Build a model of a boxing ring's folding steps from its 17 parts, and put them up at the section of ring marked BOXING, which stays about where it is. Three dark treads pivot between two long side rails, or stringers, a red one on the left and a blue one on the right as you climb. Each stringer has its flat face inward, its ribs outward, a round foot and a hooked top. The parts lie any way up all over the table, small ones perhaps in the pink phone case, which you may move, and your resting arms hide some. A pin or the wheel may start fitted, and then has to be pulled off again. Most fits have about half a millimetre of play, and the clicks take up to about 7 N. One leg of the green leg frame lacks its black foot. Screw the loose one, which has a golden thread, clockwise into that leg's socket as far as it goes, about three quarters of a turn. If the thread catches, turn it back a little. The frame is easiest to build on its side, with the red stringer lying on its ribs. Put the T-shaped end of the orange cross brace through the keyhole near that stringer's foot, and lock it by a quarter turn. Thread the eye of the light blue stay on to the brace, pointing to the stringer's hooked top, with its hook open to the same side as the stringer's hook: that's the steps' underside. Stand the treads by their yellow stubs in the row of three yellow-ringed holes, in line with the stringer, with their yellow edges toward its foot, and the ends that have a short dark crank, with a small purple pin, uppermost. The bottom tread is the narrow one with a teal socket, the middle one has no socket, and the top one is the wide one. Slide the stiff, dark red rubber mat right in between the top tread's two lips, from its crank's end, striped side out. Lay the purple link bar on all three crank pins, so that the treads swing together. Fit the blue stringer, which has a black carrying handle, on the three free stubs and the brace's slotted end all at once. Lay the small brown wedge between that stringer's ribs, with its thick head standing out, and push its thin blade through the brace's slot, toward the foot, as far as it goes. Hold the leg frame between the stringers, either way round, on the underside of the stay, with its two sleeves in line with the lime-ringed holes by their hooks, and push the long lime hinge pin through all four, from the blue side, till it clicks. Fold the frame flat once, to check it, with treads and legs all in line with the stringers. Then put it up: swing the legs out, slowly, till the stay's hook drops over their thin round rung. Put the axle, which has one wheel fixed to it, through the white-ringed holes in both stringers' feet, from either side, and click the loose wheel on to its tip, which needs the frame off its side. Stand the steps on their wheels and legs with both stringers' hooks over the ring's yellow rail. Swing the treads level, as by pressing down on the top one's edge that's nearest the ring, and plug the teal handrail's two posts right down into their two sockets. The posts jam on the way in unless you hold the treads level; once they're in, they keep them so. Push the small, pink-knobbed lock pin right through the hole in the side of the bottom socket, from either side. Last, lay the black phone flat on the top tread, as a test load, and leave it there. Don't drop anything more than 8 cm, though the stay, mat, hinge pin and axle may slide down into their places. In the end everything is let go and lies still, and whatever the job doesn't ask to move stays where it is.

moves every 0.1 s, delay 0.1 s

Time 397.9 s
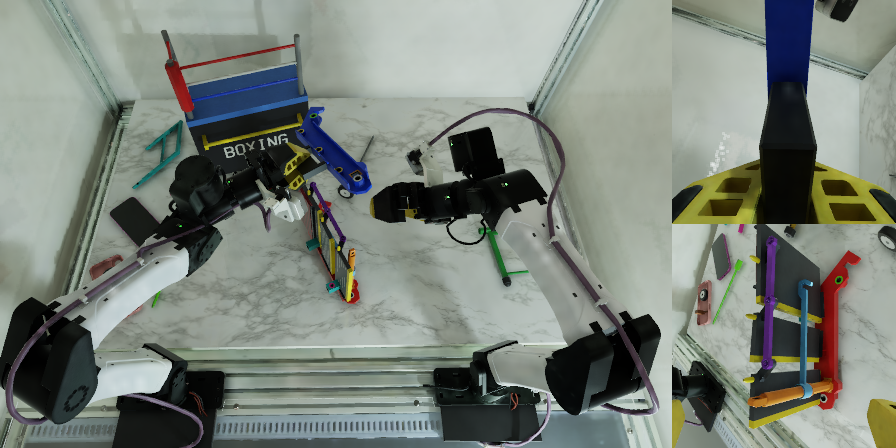C560 R523676357428565524568563537092 L490654369587494549517596480014

L497529492518506515490
L499530491513505512490
L501530489509504509490
L504530488505503507490
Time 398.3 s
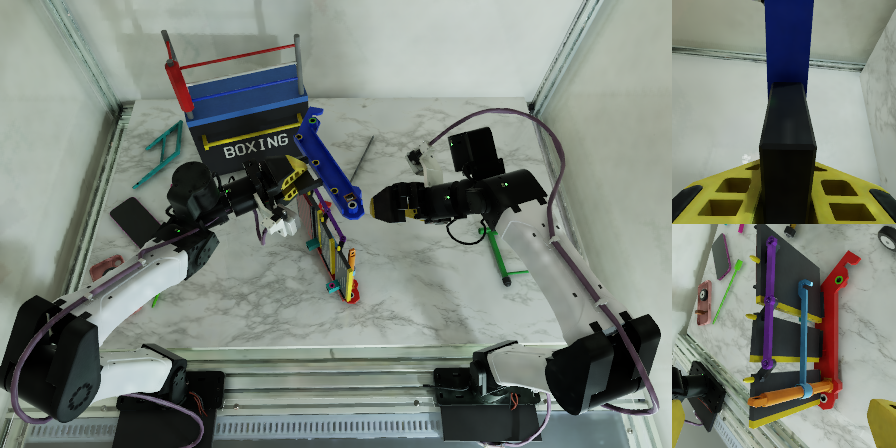C560 R523676357428565524568563537092 L488660367590497544505600496014

L504529488504502506490
L505526489503502504490
L505524488502502503490
L507522488
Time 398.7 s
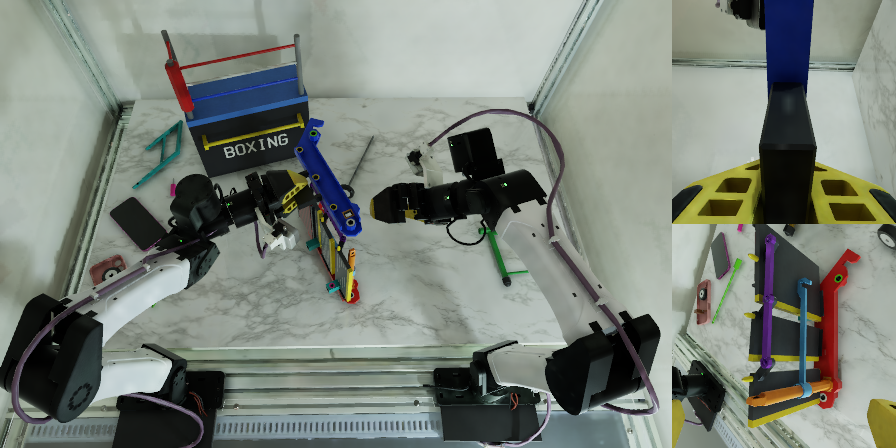C560 R523677357428565524569563536092 L488667364591498542502600500014

L507522488
L506521492
L504520495
L503519498499498502490
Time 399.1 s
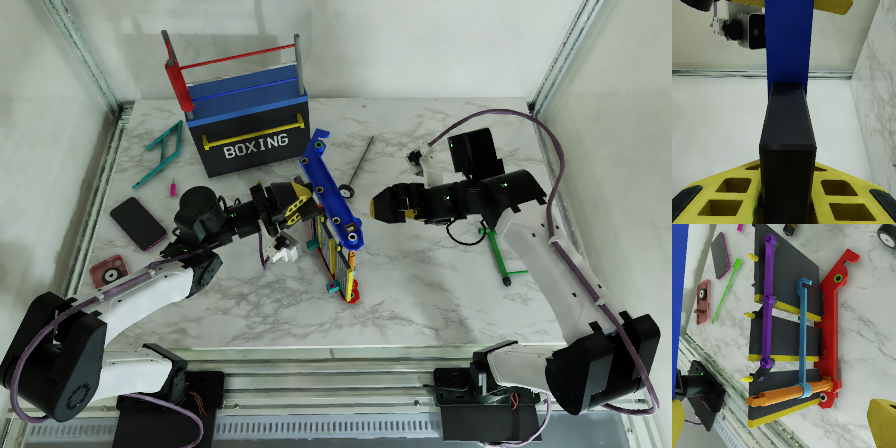C560 R523677357428565524569563536092 L490670361592498540502600502014

L502519499498498502490
L502520499498498502490
L502520500498497503490
L502520500498497503490
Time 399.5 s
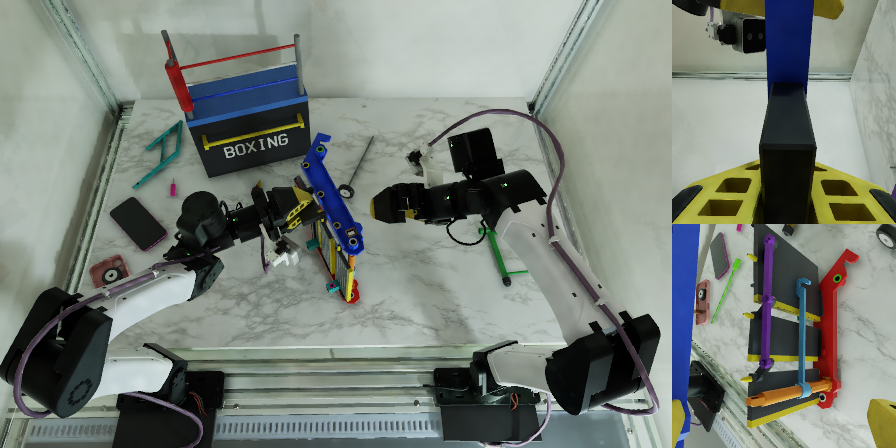C560 R523677357428565524569563536092 L490673360592497539502600502014

L502519500498497502490
L501520501498497502490
L500521501498497503490
L501520501498497503490
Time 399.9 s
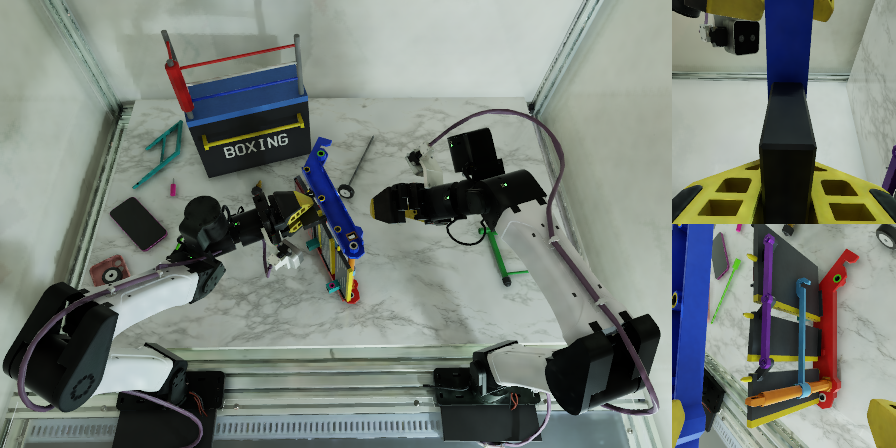C560 R523677357428565524569563536092 L490675360592497539502600502014

L501519501498497502490
L501520501498497502490
L500520501498498502490
L500519501498498502490
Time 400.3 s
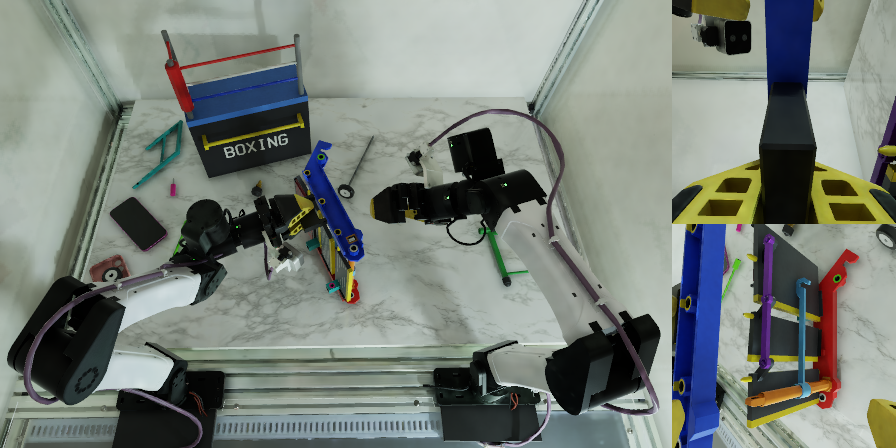C560 R523677357428565524569563536092 L490678360592497539502600502014

L500518501498498502490
L500516500498498502490
L500514500498498503490
L500513500498498503490
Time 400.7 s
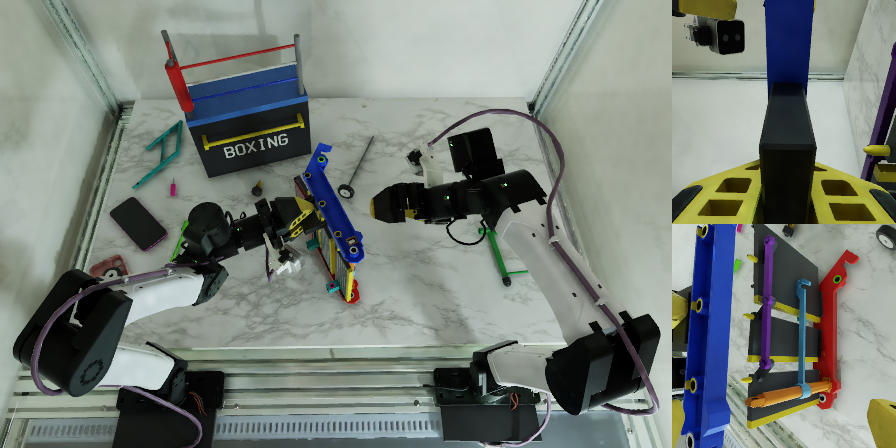C560 R523677357428565524569563536092 L491680360592497539502600503014

L500513500498498503490
L500513500498498503490
L500513500498498503490
L500512501497498502490
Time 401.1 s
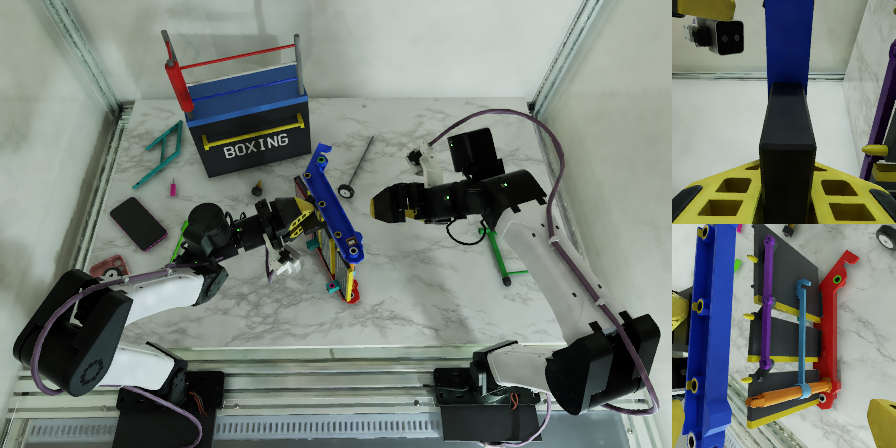C560 R523677357428565524569563537092 L490680360592497539502600503014

L501509501498498502490
L501506501
L500503501
L500503500
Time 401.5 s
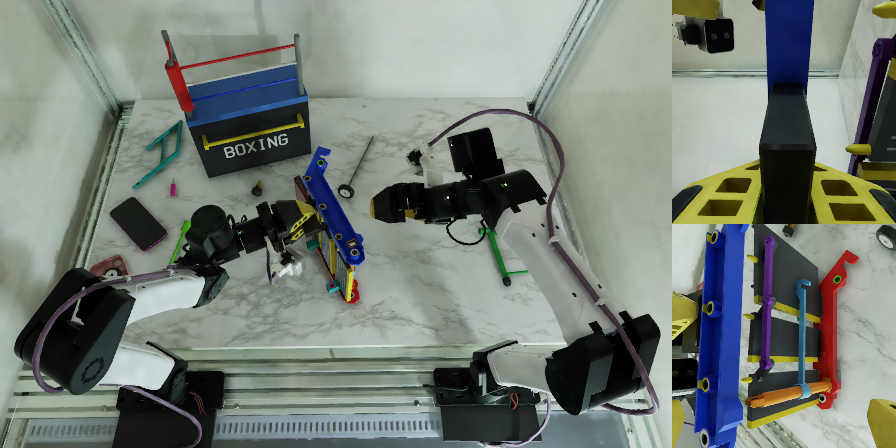C560 R523677357428565524569563537092 L491682360591499541500600502014

L500503500
L500502500
hold
hold
L500506500
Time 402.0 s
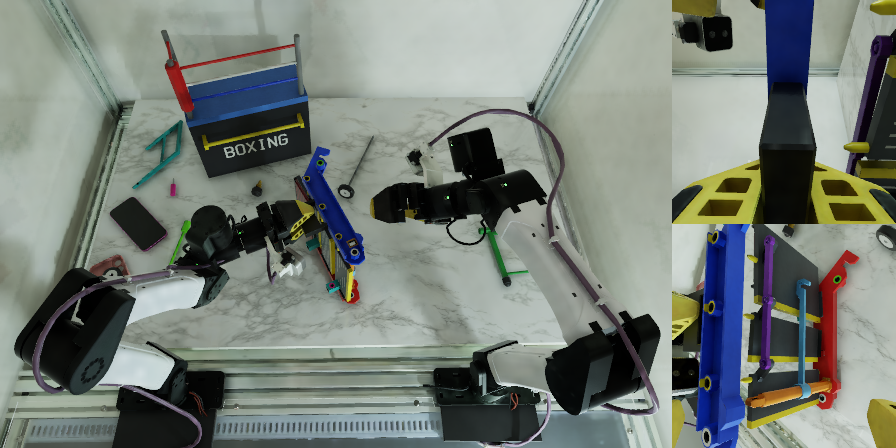C560 R523677357428565524569563537092 L490682360591499541500600502014

L500510500
L500512500498500500490
L500509500
L500500500503500498490
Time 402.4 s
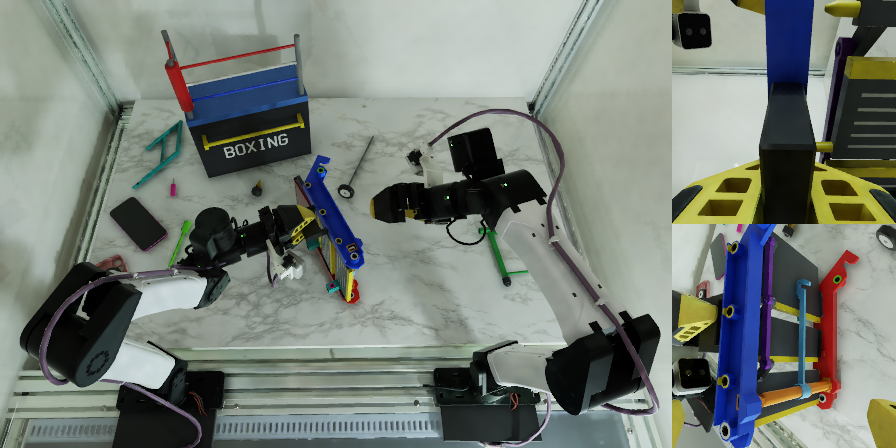C560 R523677357428565524569563537092 L490688360591504541497600497014

L500496500504500497490
L500494500504500497490
L500494500504500497490
L500495500504500497490
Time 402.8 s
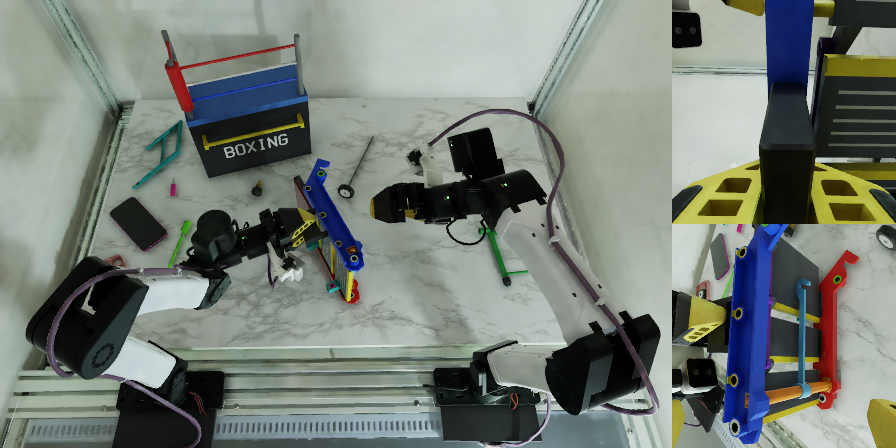C560 R523677357428565524569563537092 L490690360591504541497600496014

L500496500504500497490
L500498500504500498490
L500498500504500497490
L500498499503500498490
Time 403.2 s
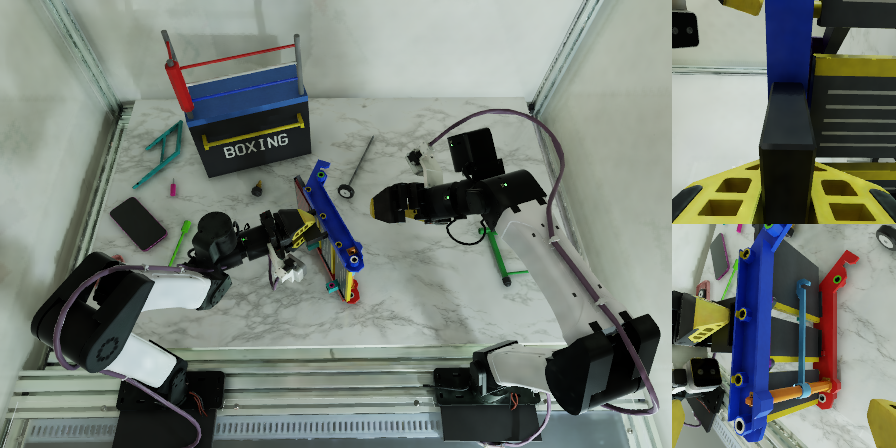C560 R523677357428565524569563537092 L491691360591504541497600497014

L500501499503500498490
L500503499
L499504500
L499503500
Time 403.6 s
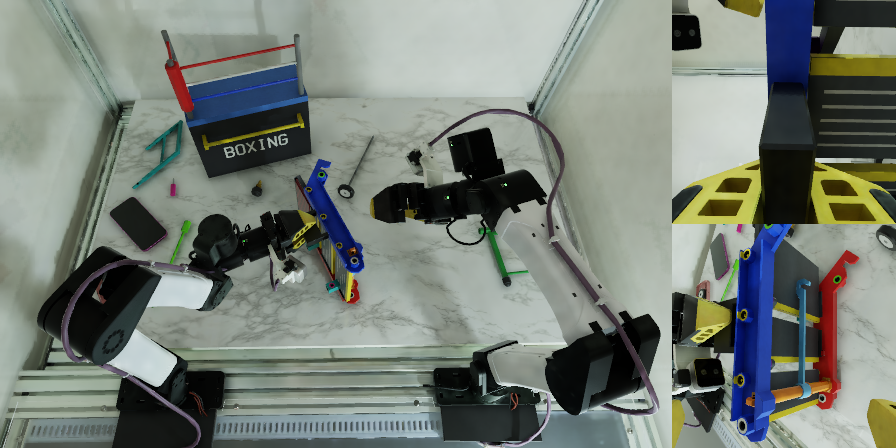C560 R523677357428565524569563537092 L491692360591501541499600500014

L499504500
L499504500
L499504500
L499504499
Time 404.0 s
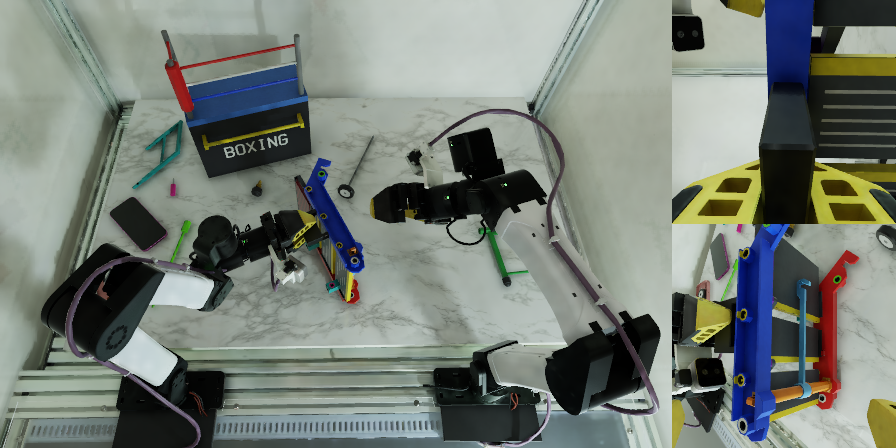C560 R523677357428565524569563537092 L491692360591500541499600501014

L499504499
L499504500
L499504500
L499504500
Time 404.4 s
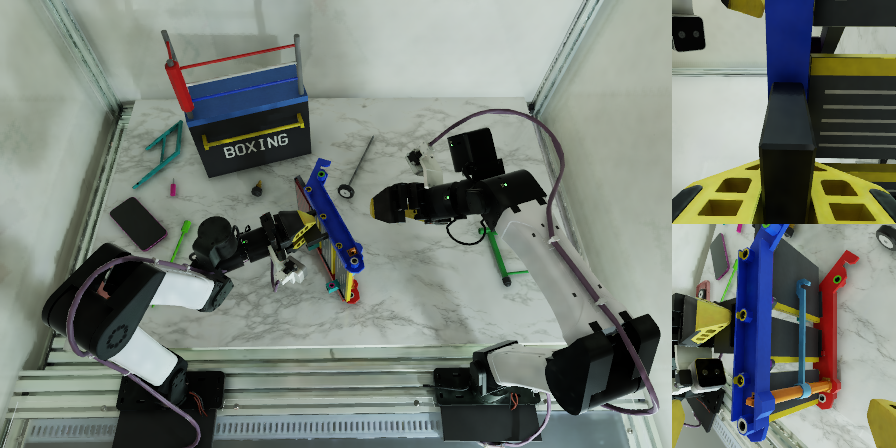C560 R523677357428565524569563537092 L491692360591500541500600501014

L499503500
L500503500
L500503500
L500503500
L500503500
L500503500
L500503499
L500503500
L500503500499500501532
L500503500499500501532
L500502500499500500524
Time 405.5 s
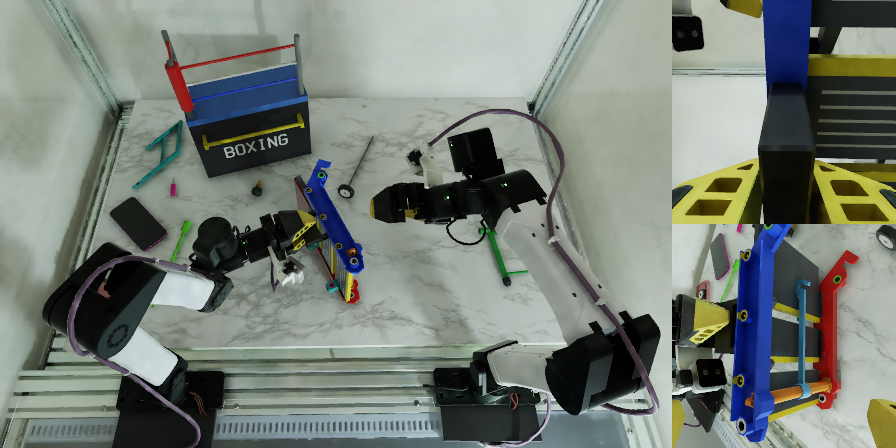C560 R523677357428565524569563537092 L491693360591501541499600500032

L500497500
L500495501
L500494500
L501494500
L501494500
L500495501
L500494501
L500495501
L500495500
L500495500
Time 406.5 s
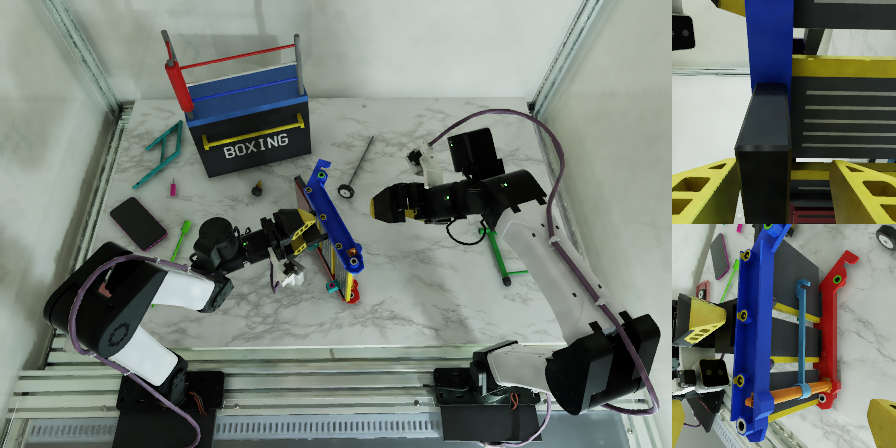C560 R523677357428565524569563536092 L491694360591502541498600499044

L500496500
L500497500
L500498500
hold
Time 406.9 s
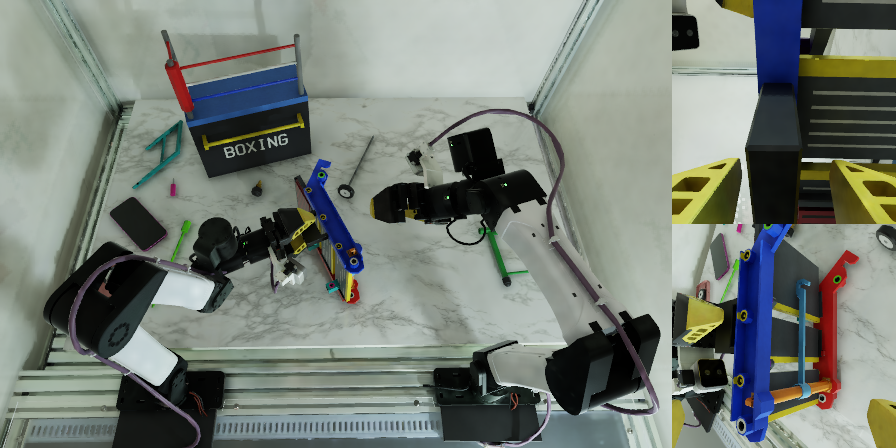C560 R523677357428565524569563536092 L491693360591501541499600499044

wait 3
L492499497
L485499494
L477500489
L473500486
L468503492495499500500
L463505500489495500500
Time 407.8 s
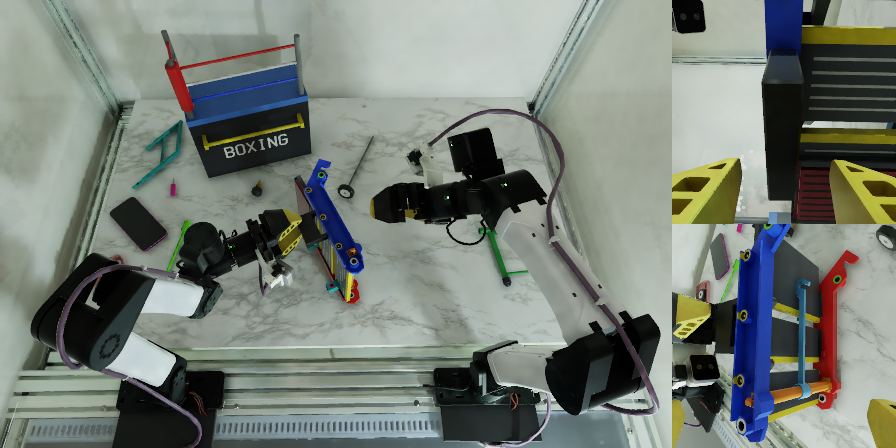C560 R523677357428565524569563536092 L484693359589500545500600500044

L454512516478487498500
L449522526468481496500
L444533529461477493500
L440535529458473491500
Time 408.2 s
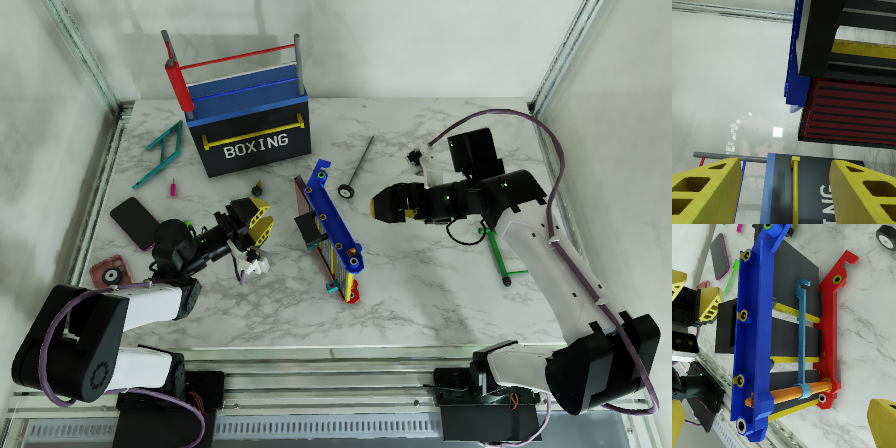C560 R523677357428565524569563536092 L467691366579503561506599488044

L436531525459470489500
L433526522461468487500
L431525514463467485500
L430528507463466483500
